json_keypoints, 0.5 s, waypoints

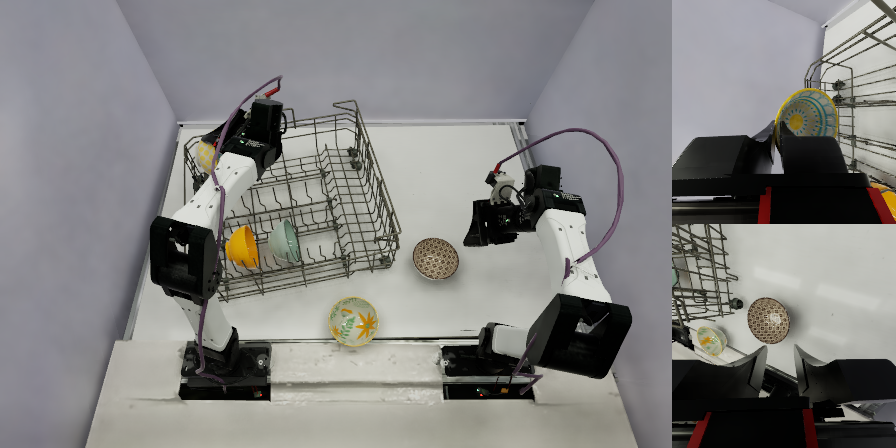R 250 -280 156, 39 42 -82, 26 -90 -34, 41. L 450 336 288, 63 72 -29, 6 -41 -91, 6. Camera -172 46 966, 50 0 -87, -1 -100 0
{"right": {"points": [202.7, -331.2, 254.1, 241.7, -252.6, 166.7, 257.7, -308.1, 145.5]}, "left": {"points": [373.6, 250.0, 322.7, 450.3, 331.0, 276.8, 448.8, 341.6, 300.0]}}

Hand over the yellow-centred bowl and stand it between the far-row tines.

{"right": {"points": [200.9, -332.6, 222.1, 232.5, -255.9, 130.0, 248.0, -312.5, 109.2]}, "left": {"points": [381.3, 253.6, 275.1, 446.9, 347.1, 236.8, 447.0, 352.7, 256.0]}}
